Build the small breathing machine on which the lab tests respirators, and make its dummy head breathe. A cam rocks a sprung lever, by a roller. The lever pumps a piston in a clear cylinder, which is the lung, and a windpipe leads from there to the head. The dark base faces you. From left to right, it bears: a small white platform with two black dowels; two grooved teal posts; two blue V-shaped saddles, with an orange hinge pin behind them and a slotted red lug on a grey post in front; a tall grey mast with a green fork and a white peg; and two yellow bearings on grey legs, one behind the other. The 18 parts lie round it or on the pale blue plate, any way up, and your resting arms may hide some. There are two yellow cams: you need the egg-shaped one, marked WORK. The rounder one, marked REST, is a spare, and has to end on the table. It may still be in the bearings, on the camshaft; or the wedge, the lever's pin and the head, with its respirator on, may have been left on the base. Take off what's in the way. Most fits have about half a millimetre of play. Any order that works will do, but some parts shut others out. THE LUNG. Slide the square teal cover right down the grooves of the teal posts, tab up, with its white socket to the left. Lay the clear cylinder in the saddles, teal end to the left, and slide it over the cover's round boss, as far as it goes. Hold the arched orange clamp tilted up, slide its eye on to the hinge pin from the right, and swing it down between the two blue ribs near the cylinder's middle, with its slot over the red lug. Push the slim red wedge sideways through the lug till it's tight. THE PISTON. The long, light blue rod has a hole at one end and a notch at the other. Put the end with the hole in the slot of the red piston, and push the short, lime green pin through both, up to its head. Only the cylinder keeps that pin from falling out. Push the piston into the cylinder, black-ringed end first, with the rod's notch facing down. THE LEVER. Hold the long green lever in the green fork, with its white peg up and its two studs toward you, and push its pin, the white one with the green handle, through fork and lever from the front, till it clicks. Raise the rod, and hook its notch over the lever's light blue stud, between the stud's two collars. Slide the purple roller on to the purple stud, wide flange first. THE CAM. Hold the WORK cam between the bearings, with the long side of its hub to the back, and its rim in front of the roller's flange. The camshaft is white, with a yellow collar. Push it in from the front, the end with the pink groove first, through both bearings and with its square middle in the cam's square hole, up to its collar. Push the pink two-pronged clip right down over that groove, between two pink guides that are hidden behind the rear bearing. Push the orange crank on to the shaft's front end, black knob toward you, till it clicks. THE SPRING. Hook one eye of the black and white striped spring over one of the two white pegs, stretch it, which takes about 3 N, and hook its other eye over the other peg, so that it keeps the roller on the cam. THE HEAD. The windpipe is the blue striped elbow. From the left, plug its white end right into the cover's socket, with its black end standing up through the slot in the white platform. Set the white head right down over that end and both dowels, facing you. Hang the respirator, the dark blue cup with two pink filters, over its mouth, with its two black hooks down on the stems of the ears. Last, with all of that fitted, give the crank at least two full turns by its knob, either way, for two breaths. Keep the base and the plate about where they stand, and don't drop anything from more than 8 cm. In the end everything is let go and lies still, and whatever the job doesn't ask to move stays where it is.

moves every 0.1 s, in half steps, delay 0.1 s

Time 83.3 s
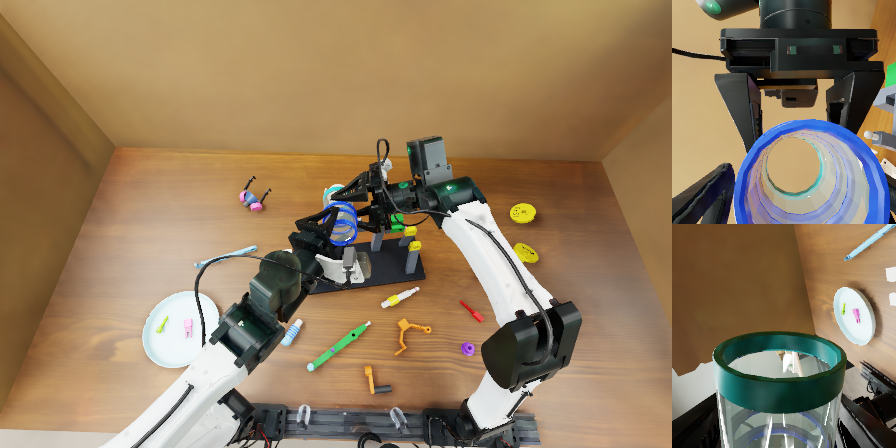C561 R499644339404528498528592472058 L502639329552514584527591468070

R500496497487502500490 L505500496
R500496497487502500490 L505500496
R500496497488502502490 L494502479497504500500
R500494497491502502490 L484504464
R500496497493502501490 L458500454494498499500
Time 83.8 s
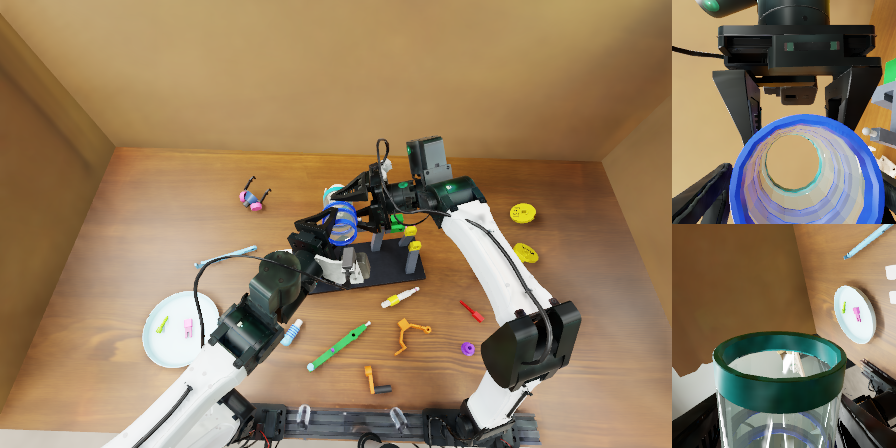C561 R499644339404527496527591468058 L501640328551516585526591467070

L442496449495496497500
R504500505 L456494464496498495500
R504500505 L455486472493496488500
R504500505 L450484476486494486500
R504500505 L452472474488494482500
